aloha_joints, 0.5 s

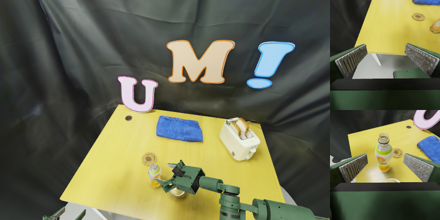R joints 121 -77 9 93 6 -42 -144, 458 8 185, 45 62 -64, 81 -59 0, 85. L joints -25 -91 106 -128 30 18 -17, 317 398 127, 73 -9 -67, -12 -99 0, 85. Torso joints 344. Base. Camera 113 2 923, 73 0 -68, 0 -100 0
[-0.436, -1.590, 1.843, -2.241, 0.515, 0.317, -0.292, 1.00, 2.108, -1.347, 0.161, 1.620, 0.099, -0.725, -2.515, 0.99, 0.344, 0.000, 0.000, 0.000]

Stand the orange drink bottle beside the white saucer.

[-0.436, -1.590, 1.843, -2.241, 0.515, 0.317, -0.292, 1.00, 2.131, -1.513, 0.128, 1.285, 0.085, -0.556, -2.495, 0.98, 0.344, 0.000, 0.000, 0.000]
